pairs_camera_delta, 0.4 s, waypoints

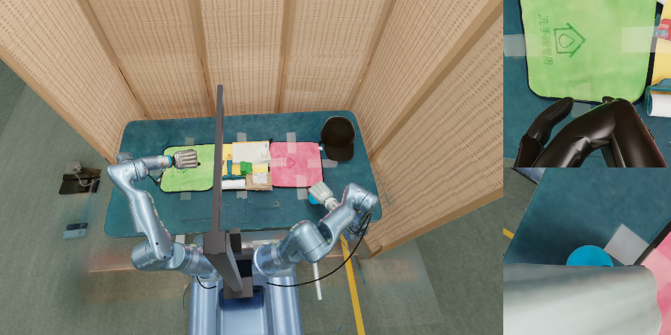R 318 150 1306, -3 47 88, -58 -73 37, 53, tips -14 94 118, -26 138 138, -35 86 99, -47 84 79, -64 80 72. L -297 -26 1251, -19 33 93, 98 3 19, 29, tips 26 96 108, 50 125 129, 46 83 83, 57 81 65, 70 83 52. Camera 1265, 0 -49 -87

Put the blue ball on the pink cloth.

R: position x=+0 y=-17 z=-26 rotation rx=+0.2 ry=+0.0 rz=-0.3 grip=-15 thumb thumb_x=+0 thumb_y=-1 thumb_z=+1 | L: position x=+1 y=-1 z=+0 rotation rx=-0.2 ry=-0.1 rz=+0.2 grip=+7 thumb thumb_x=+0 thumb_y=+0 thumb_z=+0 index index_x=+0 index_y=-1 index_z=+0
